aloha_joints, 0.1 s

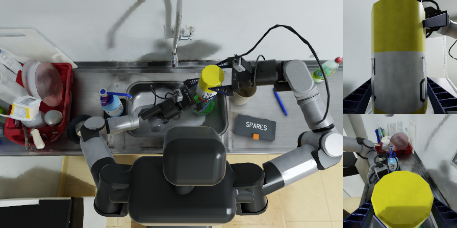R joints -62 -84 31 -93 31 -68 30, 402 -127 446, 12 93 -35, 99 -12 0, 88. L joints -58 42 -72 -101 69 -37 102, 404 -131 359, 34 -84 43, -92 -39 -2, 88. Camera -18 29 1218, 33 0 -94, -1 -100 0
[-1.007, 0.736, -1.264, -1.754, 1.197, -0.640, 1.782, 0.85, -1.086, -1.470, 0.539, -1.626, 0.540, -1.184, 0.528, 0.85]

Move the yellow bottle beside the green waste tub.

[-1.007, 0.736, -1.264, -1.754, 1.197, -0.640, 1.782, 0.46, -1.086, -1.470, 0.539, -1.626, 0.540, -1.184, 0.528, 0.52]
